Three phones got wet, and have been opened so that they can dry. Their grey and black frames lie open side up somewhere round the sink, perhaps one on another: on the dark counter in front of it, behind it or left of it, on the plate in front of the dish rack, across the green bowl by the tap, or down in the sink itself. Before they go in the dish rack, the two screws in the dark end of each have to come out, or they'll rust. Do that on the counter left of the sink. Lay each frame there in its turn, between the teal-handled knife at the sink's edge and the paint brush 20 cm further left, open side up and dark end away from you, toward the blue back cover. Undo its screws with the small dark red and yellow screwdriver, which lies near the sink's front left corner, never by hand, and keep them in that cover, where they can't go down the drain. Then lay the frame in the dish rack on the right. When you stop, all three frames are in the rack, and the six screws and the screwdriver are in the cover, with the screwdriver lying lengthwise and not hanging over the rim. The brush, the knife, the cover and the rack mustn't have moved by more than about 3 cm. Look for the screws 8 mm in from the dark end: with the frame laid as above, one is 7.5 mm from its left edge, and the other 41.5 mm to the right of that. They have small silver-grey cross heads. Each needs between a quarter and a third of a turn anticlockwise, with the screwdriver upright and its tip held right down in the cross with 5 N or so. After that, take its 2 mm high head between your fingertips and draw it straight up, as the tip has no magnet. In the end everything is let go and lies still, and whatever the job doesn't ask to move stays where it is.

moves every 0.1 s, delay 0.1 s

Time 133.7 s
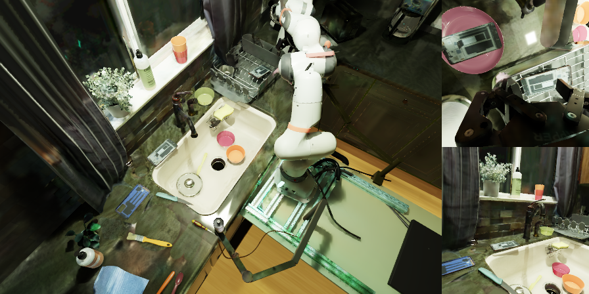C559 R594750558485598486420480444088e587674450

R534500510505471498500
R534501510505471498500
R534501511505471498500
R533501511505472498500
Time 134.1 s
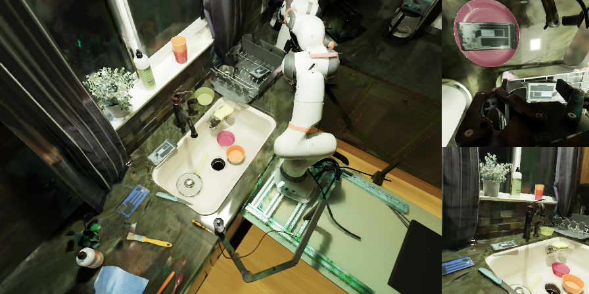C559 R603751560487598488440482422088e590675451

R533502511505472498500
R532503510505472497500
R531505510505472497500
R529507509505471497500
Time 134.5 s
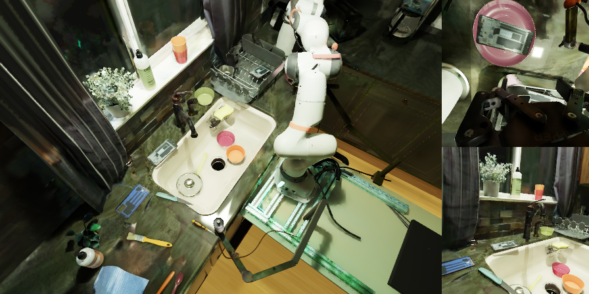C559 R611752561489599490464486408088e593677452

R527508508504471497500
R526511507504471497500
R524512506504471497500
R523515505504471497500
